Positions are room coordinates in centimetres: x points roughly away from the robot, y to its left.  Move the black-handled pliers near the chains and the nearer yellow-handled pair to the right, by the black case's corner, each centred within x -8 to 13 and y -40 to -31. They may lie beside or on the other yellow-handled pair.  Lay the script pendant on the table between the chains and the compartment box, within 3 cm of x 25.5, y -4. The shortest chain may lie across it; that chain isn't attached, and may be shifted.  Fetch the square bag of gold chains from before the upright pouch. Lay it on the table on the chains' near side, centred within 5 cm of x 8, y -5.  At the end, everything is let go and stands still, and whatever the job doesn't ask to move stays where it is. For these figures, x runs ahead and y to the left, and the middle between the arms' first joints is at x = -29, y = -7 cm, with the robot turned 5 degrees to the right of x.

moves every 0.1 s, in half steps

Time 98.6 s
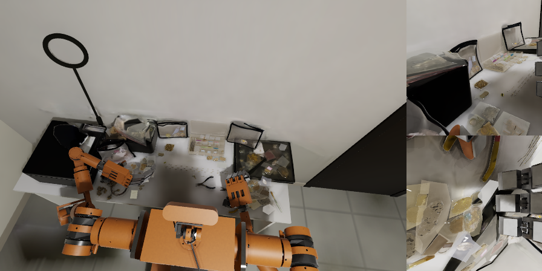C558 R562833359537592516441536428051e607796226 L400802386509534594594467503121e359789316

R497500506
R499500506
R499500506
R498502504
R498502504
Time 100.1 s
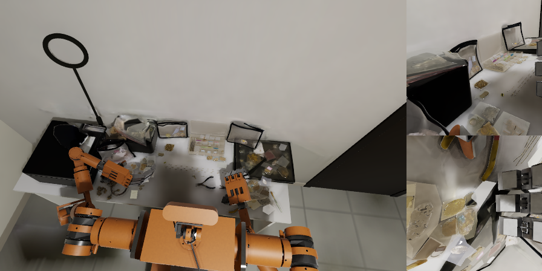C558 R560833363537592515441536428051e605797229 L400802386509534594594467503121e359789316

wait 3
R502500502
R506500503
R508500501
R506500501
R506500501
R506498501
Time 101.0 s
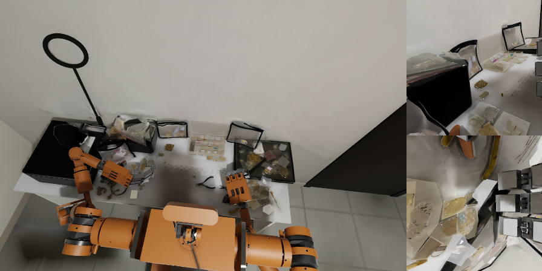C558 R562833363536592515441535428051e606797229 L400802386509534594594467503121e359789316

R506500501
R504500502
R504498502
R504500502
R506500501
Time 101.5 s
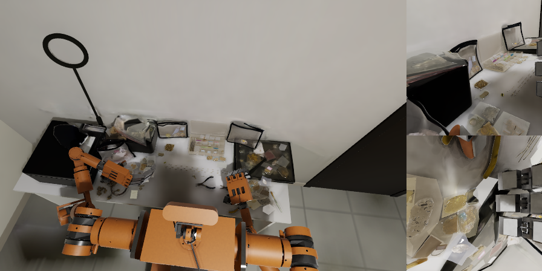C558 R563833363536592515441535427051e607797229 L400802386509534594594467503121e359789316

R504500502
R504500502
R504500502
R504500502
R506498501
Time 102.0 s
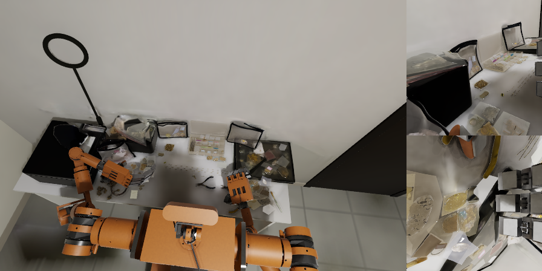C558 R564833364536592515441535428051e607797229 L400802386509534594594467503121e359789316

R506500501
R504500502
hold
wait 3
R504496498
R508494497
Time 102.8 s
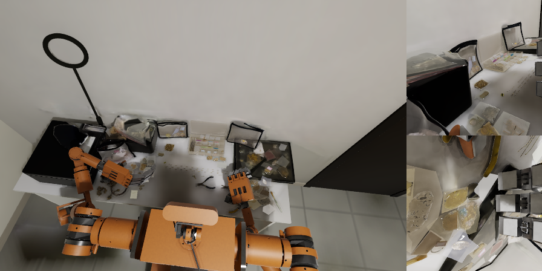C558 R565833364537592515441536428051e609797229 L400802386509534594594467503121e359789316

R514496495
R519498490
R517498490
R515500490
R515500488
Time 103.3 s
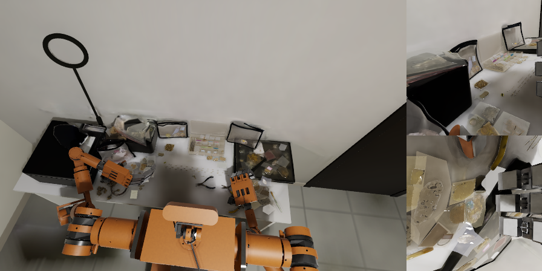C558 R570833362537592515441536427051e612795227 L400802386509534594594467503121e359789316

R513500489
R509500491
R503500492
R499500490
R499500488
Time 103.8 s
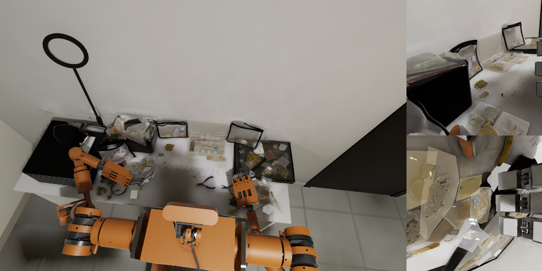C558 R572833359537592515441536428051e614794225 L400802386509534594594467503121e359789316

R497500490
R497500492
R495500492
R495500492
R497500494
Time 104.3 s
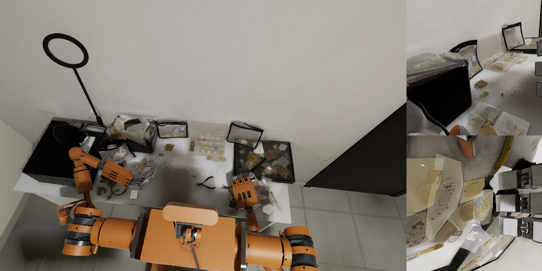C558 R571833357537592515441535428051e615793224 L400802386509534594594467503121e359789316

R497500494
R497500494
R498500496
R498500496
R498500496
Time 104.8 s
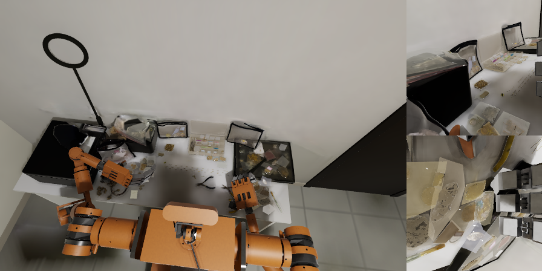C558 R570833356537592515441535428051e615793223 L400802386509534594594467503121e359789316

R498500496
R498500496
R498498496
R497500494
R497500494
